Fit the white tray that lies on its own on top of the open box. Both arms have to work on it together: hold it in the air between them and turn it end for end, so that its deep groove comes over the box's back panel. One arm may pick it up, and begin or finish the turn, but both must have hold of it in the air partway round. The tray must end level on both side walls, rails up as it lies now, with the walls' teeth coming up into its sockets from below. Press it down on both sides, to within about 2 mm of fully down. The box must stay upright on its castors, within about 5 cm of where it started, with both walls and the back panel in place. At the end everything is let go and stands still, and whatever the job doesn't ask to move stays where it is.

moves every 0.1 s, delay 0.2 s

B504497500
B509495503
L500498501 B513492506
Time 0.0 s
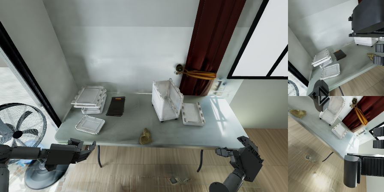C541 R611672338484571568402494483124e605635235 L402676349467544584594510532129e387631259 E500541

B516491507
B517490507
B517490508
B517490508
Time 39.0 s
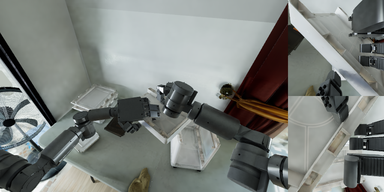C541 R534632386490599494428489432021e577595300 L501631355522594525584469544060e409612287 E500541

L500500500500500500460
L500500499500500500485
L500501500500500500479
L500501500500500500492
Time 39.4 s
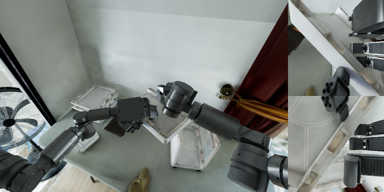C541 R534632386490599494428489432021e577595300 L501631355522594525584469544017e409612287 E500541

L500500500500500500492
L500500500500500500492
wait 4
R496500502500496500490 L500501498500496500491
R492500505500493500490 L500501497500493500492
R489501506500491500490 L499502496500491500491
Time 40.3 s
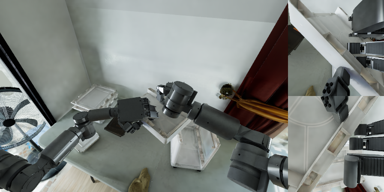C541 R534631387490599495430489430021e578595300 L501631355522594525583469546017e409614284 E500541

R488500506500491500490 L499501496500491500492
R488500506500490500490e503506497 L499502496500490500492
R492501504500494501490e501507496 L500501498500494500492
R491502503500494501490 L500502498500494500492
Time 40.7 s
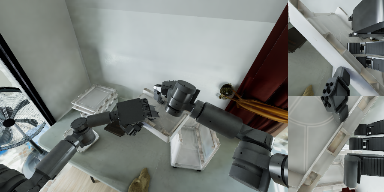C541 R529631389491599493440489421021e579595300 L501630353518594528576468557017e407620277 E500541

R488501505500491500490 L500501498500491500492
R488500506500491500490 L500501497500490500492
R492500503500494500490 L500501498500494500491
R492500502500494500490 L500501498500495500492
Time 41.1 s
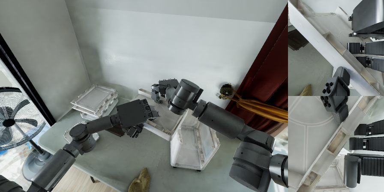C541 R524631391492599492449489415021e581595300 L501631352515594530569469565017e407624270 E500541

R491501503500493500490 L500500499500493500492
R490500504500493500490 L500501499500493500492
R491500503500494500490 L500501499500494500492
R493500502500495500490 L500501499500495500492
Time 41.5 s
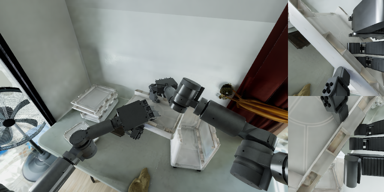C541 R521631392492599492457489410021e582594301 L501631352513594531563469571017e408626265 E500541

R494501502500495500490 L500501499500495500492
R494501502500496501490 L500501499500495500492
R494500502500496500490 L500501500500496501492
R494500501500496500490 L501501500500496501492
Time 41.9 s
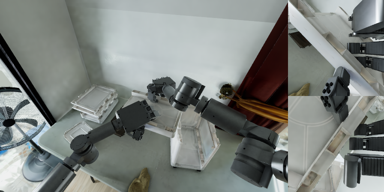C541 R518631393493599491464489407021e582593302 L501631351510594531558469575017e410628261 E500541

R495500501500497500490 L500500500501497500492
R496501501500497500490 L500501499501497500491
R496501501 L501501499500497500492
R496501501500498500490e497503498
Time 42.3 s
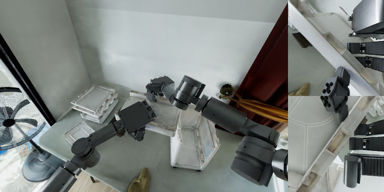C541 R516631394493599491468489406021e582592302 L501631351508594532554469578017e411628259 E500541

R497500501500497500490 L500500500500498500492
R497500501
R497500500 L500500500500498500492
R498500500500498500490
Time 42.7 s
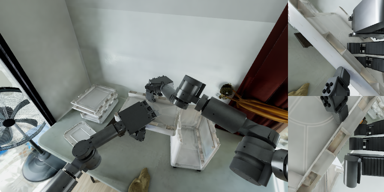C541 R515631394493599491471489405021e582592302 L501631351507594532552469580017e412629257 E500541

R498501500 L500501500500498500492
R498501501
R497500501500498500490 L500500500500498500492
R497500500 L500500500500497500492
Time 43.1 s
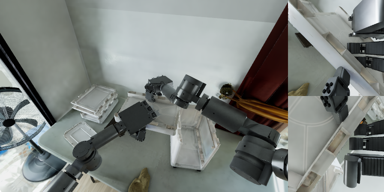C541 R514631395494599491473489404021e582592302 L501631351507594532550469581017e413629256 E500541

R498501500500498500490e498504497
R497501501e497504497 L500501500500498500492
R497501500500498501490 L500500500
R497500500 L501500500500497500492
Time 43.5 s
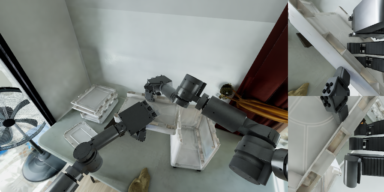C541 R513631395494599491475489404021e582592302 L501631351506594532548469582017e414629255 E500541

R498500500
hold
hold
hold
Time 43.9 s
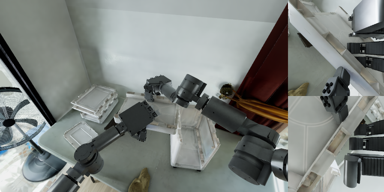C541 R512631395494599491477489403021e582592302 L502631351506594532547469583017e415629254 E500541

hold
hold
hold
hold
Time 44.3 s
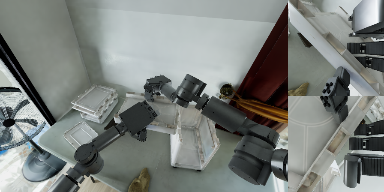C541 R512631395494599491477490403021e582592302 L502631351506594532546469583017e415629254 E500541

L500501499500500500540
L500501500500500500540
L500501500500500500538
L500500500500500500517
L500500500500500500508
hold
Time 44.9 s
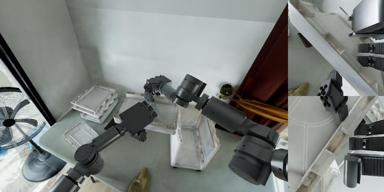C541 R512631395493599491477489403021e582592302 L502631351505594533546469583058e415629254 E500541

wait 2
L500495500
L500489500
L499486500
L499490501
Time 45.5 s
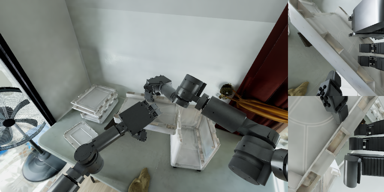C541 R512631395494599491477489403021e582592302 L502629350506595532546469583059e414629255 E500541

L499490501
L500487500
L500486501
L499486501
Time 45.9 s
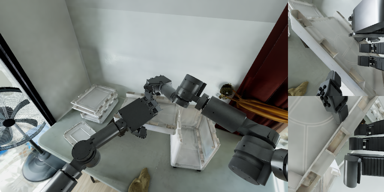C541 R512631395494599491477489403021e582592302 L502624350506595532546469583059e412628258 E500541

L499491501
L499494496501503498500
L498493491500506494500
L497492489498507493500
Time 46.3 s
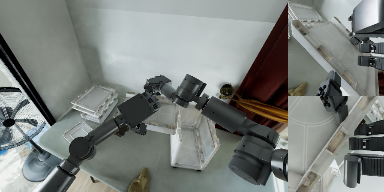C541 R512631395494599491477489403021e581592302 L501619350507594533547468582059e411628259 E500541

L498493490498506494500
L498493491499505495500
L498492490499506494500
L498492489500507493500
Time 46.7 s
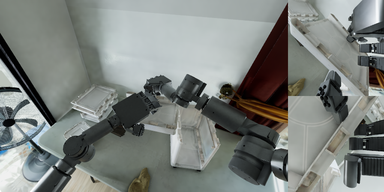C541 R512631395494599491477489403021e582592302 L501615346519594530551465578059e407629259 E500541

L498493491499506494500
L498493491498506494500
L498492490499507494500
L498492489500507493500
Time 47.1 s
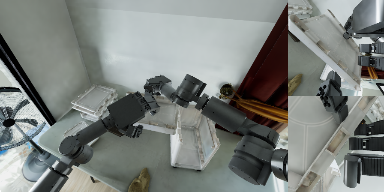C541 R512631395494599491477489403021e582592302 L500612342530592527555461574059e406629258 E500541

L498493491500506494500
L499497495499503497500
hold
hold
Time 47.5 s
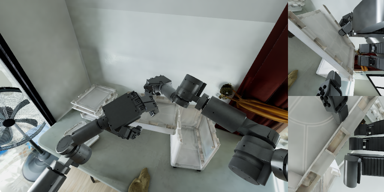C541 R512631395494599491477489403021e581592302 L499609338539589524558457569059e405630257 E500541

hold
B502499506
B504499511
B505499516
B506499519
B507499521
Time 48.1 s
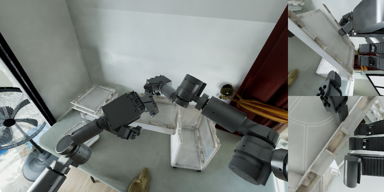C541 R512631395494599491477489403021e581592302 L499609338539589523558457569059e405630257 E500541

B507499521
B508500521
B508500521
B508500521
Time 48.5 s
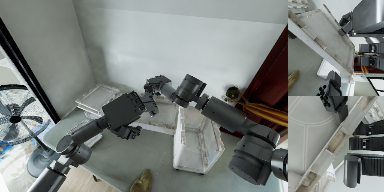C541 R512631395494599491477489403021e581592302 L499609338539589523558457569059e405630257 E500541

B508500521
B508500522
B508500522
B507500522
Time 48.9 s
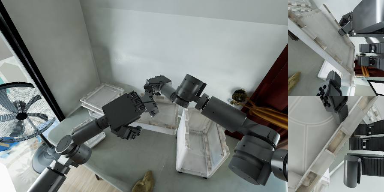C541 R512631395494599491477489403021e581592302 L499609338539589523558457569059e405630257 E500541

B507500521
B507500521
B508500521
B508500521
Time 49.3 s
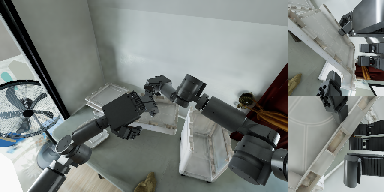C541 R512631395494599491477489403021e581592302 L499609338539589523558457569059e405630257 E500541

B508500521
B508500522
B508500522
B508500522
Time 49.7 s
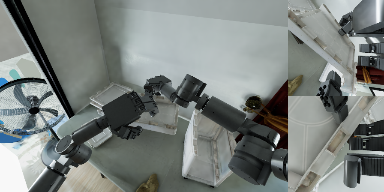C541 R512631395494599491477489403021e581592302 L499609338539589523558457569059e405630257 E500541

B508500521
B508500521
B508500521
B507500521
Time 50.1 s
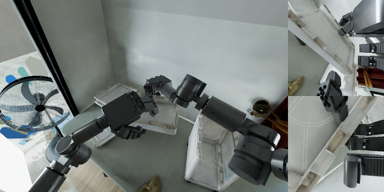C541 R512631395494599491477489403021e581592302 L499609338539589523558457569059e405630257 E500541

B507500522
B507500522
B508500522
B508500521
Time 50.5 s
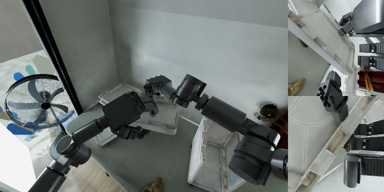C541 R512631395494599491477489403021e582592302 L499609338539589523558457569059e405630258 E500541

B508499521
B508499521
B508499521
B508500521
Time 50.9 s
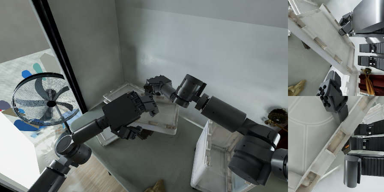C541 R512631395494599491477489403021e581592302 L499609338539589523558457569059e405630257 E500541

B508500521
B508500522
B508500522
B506500516
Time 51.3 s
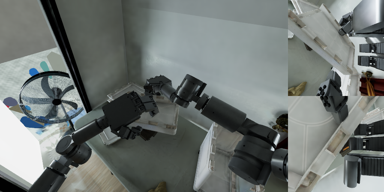C541 R512631395494599491477489403021e582592302 L499609338539589523558457569059e405630257 E500541

B504500510
B502500505
hold
hold
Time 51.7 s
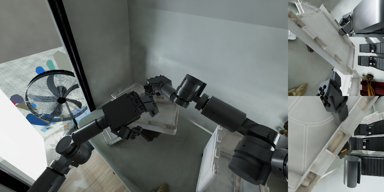C541 R512631395494599491477489403021e582592302 L499609338539589523558457569059e405630258 E500541

hold
hold
E350500
E350500
E392500
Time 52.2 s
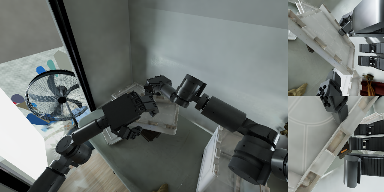C541 R489631395495599490491489401021e571592313 L484609337535589529547457577059e403630244 E493541

E462500
hold
hold
hold
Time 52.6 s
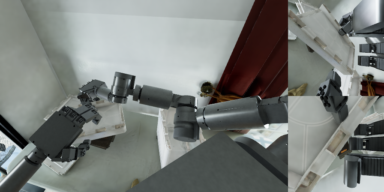C541 R431631381499599489528489405021e538592335 L448609325522589540515457589059e407630208 E470541

R501501504e501499503
R504502513501499501490e506498507
R508502525503498503490e514499513
R515504535504497504490e521499519
R522505542504496505490e527497523
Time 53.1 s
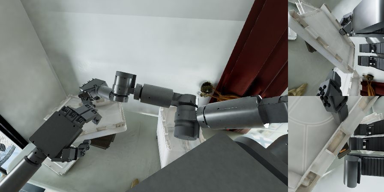C541 R432631385496599490530491405021e541591338 L448609325522589540515457589059e407630208 E470541

R530506547504495504490e532495525
R537506548503494503490e536492525
R545507546501493502490e539490525
R553507542500493501490e542487523
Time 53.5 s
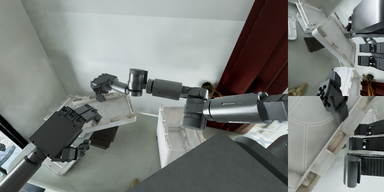C541 R443633404490599493537498407021e553589347 L448609325522589540515457589059e407630208 E470541

R558507536498493500490e543486520
R562507531497493498490e541484517
R562506525496494497490e537484513
R558505519495495497490e533484510
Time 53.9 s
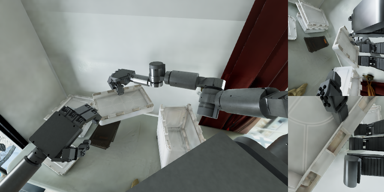C541 R467636418490599489547495412021e570583355 L448609325522589540515457589059e407630208 E470541

R550503512495496497490e528486507
R539502508496497497490e522490504
R524501504497499498490e513494502
R510501502e506498501
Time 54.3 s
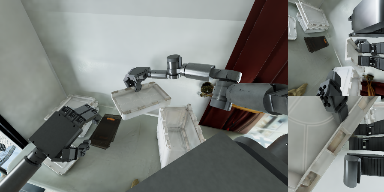C541 R488638424495598481552487415021e581578359 L448609325522589540515457589060e407630208 E470541

R502500501
hold
hold
hold
